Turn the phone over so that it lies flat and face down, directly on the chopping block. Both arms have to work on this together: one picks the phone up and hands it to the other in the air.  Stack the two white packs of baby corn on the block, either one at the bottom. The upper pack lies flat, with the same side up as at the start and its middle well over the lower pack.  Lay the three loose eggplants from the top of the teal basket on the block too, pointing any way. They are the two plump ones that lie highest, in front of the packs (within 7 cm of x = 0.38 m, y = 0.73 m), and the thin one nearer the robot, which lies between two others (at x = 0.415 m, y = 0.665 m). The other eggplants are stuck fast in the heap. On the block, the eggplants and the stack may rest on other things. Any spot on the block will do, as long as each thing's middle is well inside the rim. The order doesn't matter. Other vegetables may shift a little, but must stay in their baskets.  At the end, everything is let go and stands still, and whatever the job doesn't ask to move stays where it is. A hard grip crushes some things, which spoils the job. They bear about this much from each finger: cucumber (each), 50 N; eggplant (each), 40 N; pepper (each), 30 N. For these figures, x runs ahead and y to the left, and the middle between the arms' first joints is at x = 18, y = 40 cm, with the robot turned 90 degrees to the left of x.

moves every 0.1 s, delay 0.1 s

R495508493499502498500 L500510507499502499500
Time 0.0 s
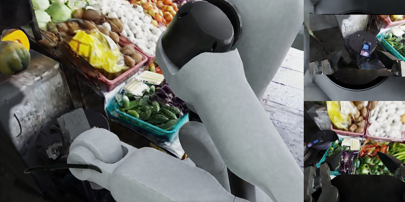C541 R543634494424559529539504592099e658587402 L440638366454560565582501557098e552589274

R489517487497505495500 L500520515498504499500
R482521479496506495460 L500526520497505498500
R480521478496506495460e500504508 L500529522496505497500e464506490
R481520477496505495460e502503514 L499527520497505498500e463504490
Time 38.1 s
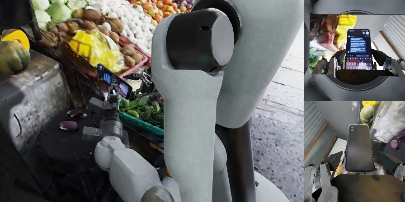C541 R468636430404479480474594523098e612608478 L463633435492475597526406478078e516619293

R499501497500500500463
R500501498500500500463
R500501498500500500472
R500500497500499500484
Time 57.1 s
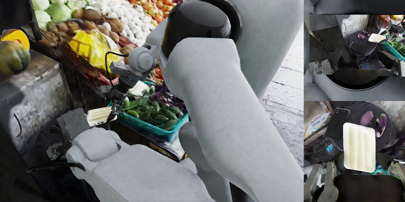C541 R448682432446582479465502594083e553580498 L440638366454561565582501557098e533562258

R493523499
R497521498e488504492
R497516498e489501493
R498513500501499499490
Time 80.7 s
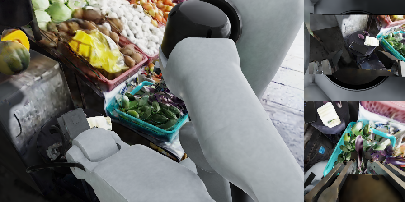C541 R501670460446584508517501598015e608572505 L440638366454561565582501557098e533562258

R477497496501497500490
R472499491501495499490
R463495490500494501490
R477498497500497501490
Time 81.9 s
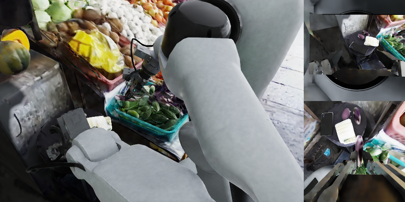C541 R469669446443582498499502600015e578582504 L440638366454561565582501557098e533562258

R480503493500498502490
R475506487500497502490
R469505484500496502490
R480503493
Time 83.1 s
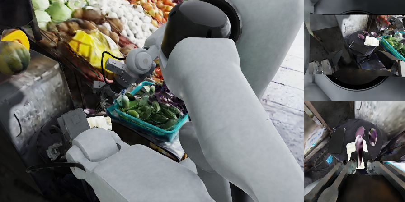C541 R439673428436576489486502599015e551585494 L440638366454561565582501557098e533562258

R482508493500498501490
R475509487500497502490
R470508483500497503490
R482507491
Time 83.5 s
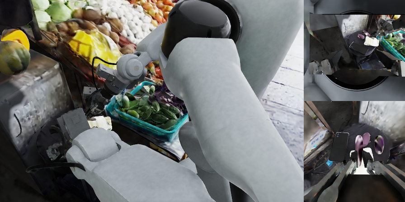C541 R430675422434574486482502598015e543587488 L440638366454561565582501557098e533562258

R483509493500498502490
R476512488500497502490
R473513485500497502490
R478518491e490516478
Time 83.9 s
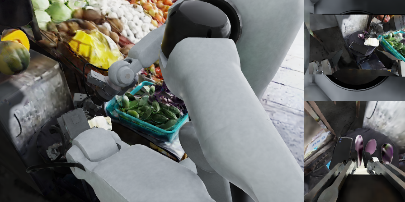C541 R420678415433572483477502597015e537590482 L440638366454561565582501557098e533562258

R486523498e497518481
R491522500500501500490
R491515500
R494513501
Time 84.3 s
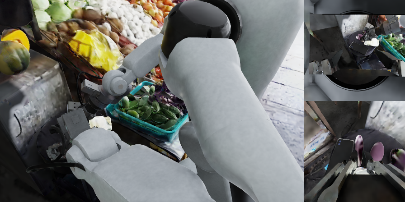C541 R415685413432571482476502597015e534595474 L440638366454561565582501557098e533562258

R497513502
R499511502e504509493
R499509502e505510494
R499508501
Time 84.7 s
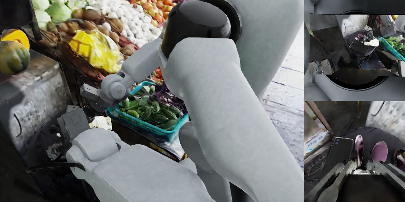C541 R413690412432571482476501597015e533597471 L440638366454561565582501557098e533562258

R498507502
R498507501
R498505501
R499503501500500500516
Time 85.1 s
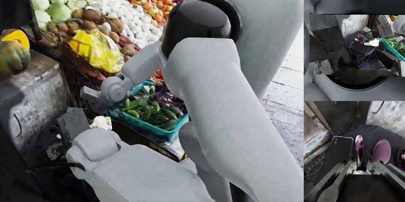C541 R413692412432571482476501597015e533599470 L440638366454561565582501557098e533562258

R500501502500500500516e504505499
R501501501500499500513e505505499
hold
R500500502
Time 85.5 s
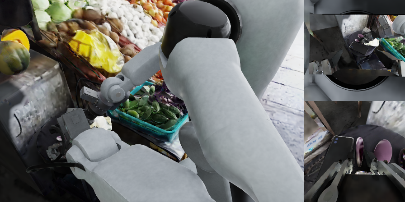C541 R413692412432571482476501597030e534600469 L440638366454561565582501557098e533562258

hold
hold
hold
hold
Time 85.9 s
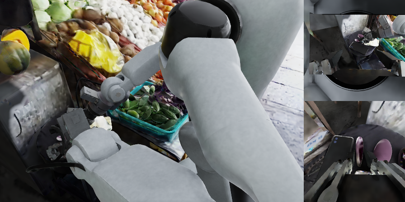C541 R413692412432571482476501597030e534600469 L440638366454561565582501557098e533562258

hold
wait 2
R502487500
R503474501
R506456500
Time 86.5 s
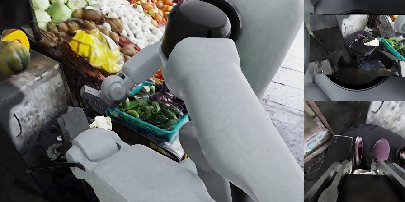C541 R414690413432572482476501597030e535599471 L440638366454561565582501557098e533562258

R510447499
R518445500499500501540e519490527
R525447500499499501540e522489527
R524457499499499501540
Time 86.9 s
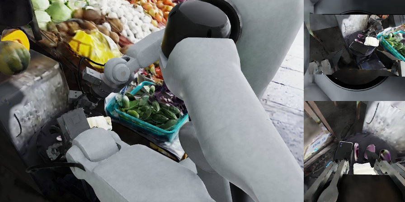C541 R418673416432572483477501597041e540595480 L440638366454561565582501557098e533562258

R518464499500499502539
R510480497499499501527
R502492497499499500514e497491505
R500499499e495492503
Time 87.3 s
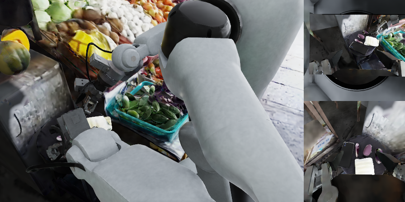C541 R426660416432571482476501597095e546592487 L440638366454561565582501557098e533562258

R500500500
hold
hold
hold
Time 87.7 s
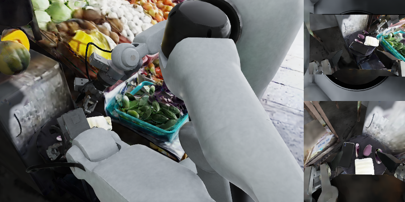C541 R426660416432571482476501597098e545590488 L440638366454561565582501557098e533562258

hold
hold
hold
hold
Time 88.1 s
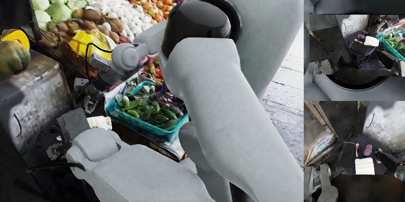C541 R426660416432571482476501597098e545590488 L440638366454561565582501557098e533562258

hold
hold
hold
hold
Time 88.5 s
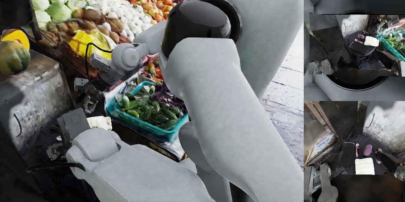C541 R426660416432571482476501597098e545590488 L440638366454561565582501557098e533562258

hold
hold
hold
hold
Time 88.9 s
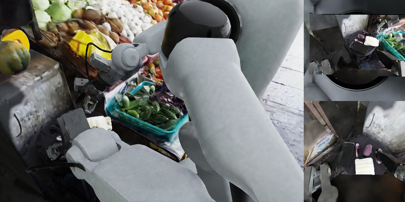C541 R426660416432571482476501597098e545590488 L440638366454561565582501557098e533562258

done
